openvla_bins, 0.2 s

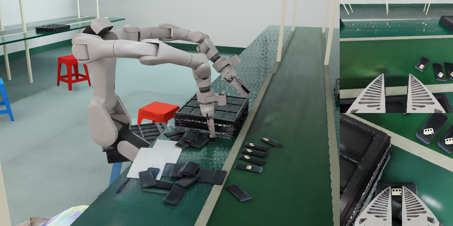R 219 106 1952, 19 91 36, 11 35 -93, 26. L 417 -112 2071, 65 76 -2, -39 32 -86, 60. Camera 799, 0 -94 -34

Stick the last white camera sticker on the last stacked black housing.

129 129 128 127 129 128 84 128 128 128 128 128 128 128
